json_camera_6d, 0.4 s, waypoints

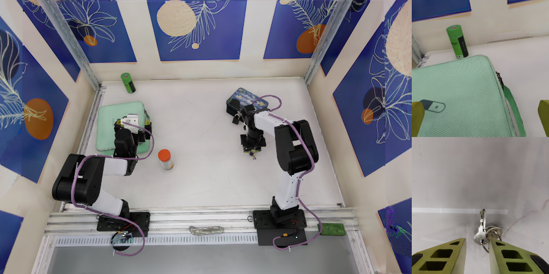R 205 63 1048, 4 56 83, 100 -5 -2, 17. L -310 -65 1008, -7 -72 69, 99 2 13, 93. Camera 961, -2 -52 -86
{"right": {"position": [0.205, 0.063, 1.048], "rotation": [-0.030, -0.830, 0.557, 0.999, -0.049, -0.020], "gripper": 0.017}, "left": {"position": [-0.310, -0.065, 1.008], "rotation": [0.108, -0.695, -0.711, 0.991, 0.023, 0.129], "gripper": 0.093}}

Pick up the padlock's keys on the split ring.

{"right": {"position": [0.207, 0.053, 1.060], "rotation": [-0.039, -0.851, 0.524, 0.999, -0.051, -0.008], "gripper": 0.016}, "left": {"position": [-0.310, -0.065, 1.007], "rotation": [0.108, -0.695, -0.711, 0.991, 0.023, 0.129], "gripper": 0.093}}
